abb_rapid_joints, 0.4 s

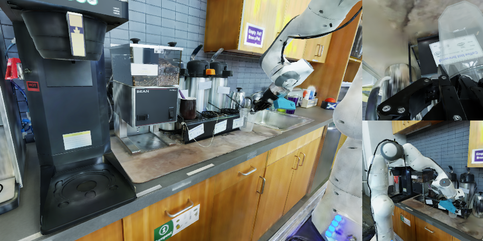R joints -11 2 -23 -137 77 160 -90, 492 -324 131, 65 -4 -76, 20 97 12, 10. Camera -27 610 350, 75 -60 -28, -62 -78 4
MoveAbsJ [-11.3,1.6,-22.9,-137.3,77.0,159.8,-90.0], vmax, fine, tool0;
g_MoveTo 10.1;

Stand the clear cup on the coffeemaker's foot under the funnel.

MoveAbsJ [-11.3,-1.6,-22.8,-139.9,73.8,160.9,-87.1], vmax, fine, tool0;
g_MoveTo 0.0;
